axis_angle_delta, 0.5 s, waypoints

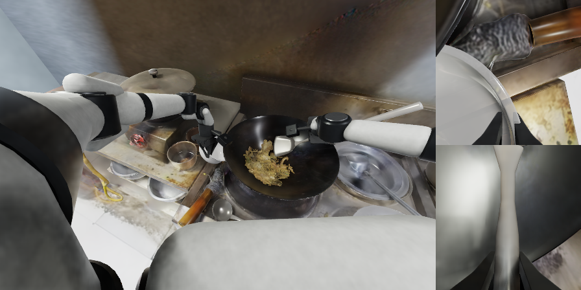R 515 -330 216, 37 -34 -86, 89 -11 43, 16. L 486 96 174, -35 0 -94, -69 67 26, 7. Base. Camera 65 55 678, 68 0 -73, -3 -100 -3

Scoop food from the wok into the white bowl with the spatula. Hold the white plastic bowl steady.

right position: 1.4 1.0 -1.0; rotation: 0.47 0.33 0.82 8.6; gripper: 0.0
left position: 0.0 0.2 -0.1; rotation: 0.89 0.43 0.16 0.1; gripper: 0.0
base: 0.0 0.0 0.0
